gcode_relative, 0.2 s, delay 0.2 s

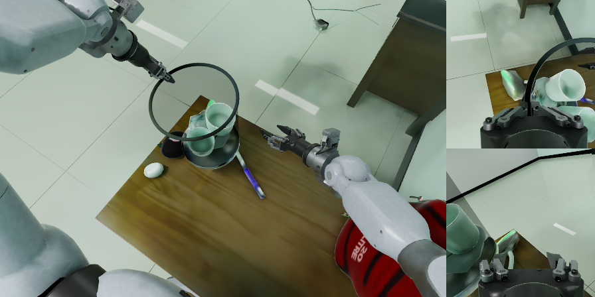R 630 114 154, 31 84 -44, 82 -47 -32, 70. L 510 382 329, 40 -26 -88, -25 -95 16, 5. Camera 132 -36 980, 38 25 -89, 55 -83 0

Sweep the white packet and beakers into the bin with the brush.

T1 G91 G1 X0.0 Y0.0 Z0.0 A0.0 B0.0 C0.0 S72.0
T2 G91 G1 X-34.2 Y-15.1 Z-18.4 A1.1 B2.1 C5.3 S0.0
